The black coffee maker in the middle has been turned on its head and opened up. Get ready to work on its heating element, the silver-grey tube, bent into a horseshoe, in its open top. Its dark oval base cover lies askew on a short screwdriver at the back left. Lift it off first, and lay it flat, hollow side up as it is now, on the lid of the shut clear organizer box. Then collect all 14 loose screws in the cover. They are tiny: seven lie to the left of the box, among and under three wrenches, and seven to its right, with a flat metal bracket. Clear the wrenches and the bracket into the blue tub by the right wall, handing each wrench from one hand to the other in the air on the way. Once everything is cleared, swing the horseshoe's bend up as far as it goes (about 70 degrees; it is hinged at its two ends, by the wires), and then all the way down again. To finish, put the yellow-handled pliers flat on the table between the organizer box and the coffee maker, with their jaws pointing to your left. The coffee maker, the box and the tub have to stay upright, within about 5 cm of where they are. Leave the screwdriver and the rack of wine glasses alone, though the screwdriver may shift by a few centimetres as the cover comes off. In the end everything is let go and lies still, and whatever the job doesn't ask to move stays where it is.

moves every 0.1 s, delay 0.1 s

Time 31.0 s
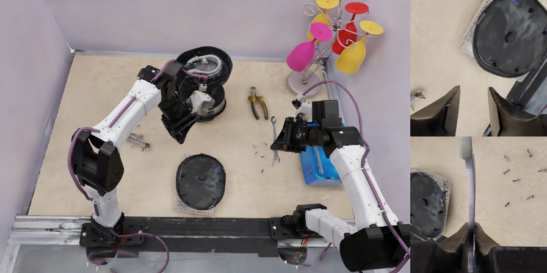C562 R568695351459581542591540511006 L485698357538592490535475410031

R594501494494487461495 L440523515514549521500
R595501496495488466495 L439526515513549522500
R596501498495488470495 L438527513513548523500
R583520498496489479495 L436524517513544520500
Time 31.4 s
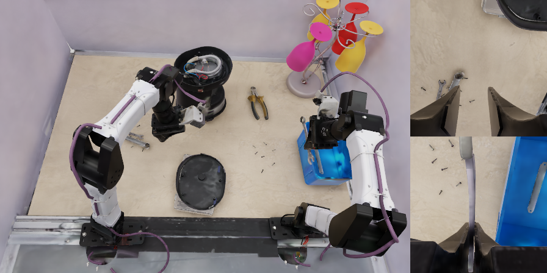C562 R597696353485591538599511513006 L470706361516598489495490401031

R569539500496489487495 L435520522514540517500
R540560500497489492495 L432526527512528511500
R519576500498490495495 L430536528508518508500
R504572503500491497495 L443546524505511505500
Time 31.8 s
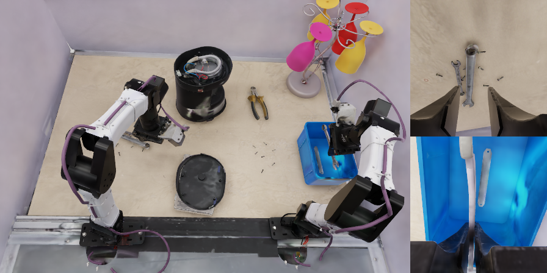C562 R613712350492594532599504515006 L452715366503600497468498405031

R502562508503493496495 L458550519503508504500
R504544513505494496495 L479548513501507503500
R504535513505495496495 L490544508500506502500
R503519511503495497495 L494528505500504502500
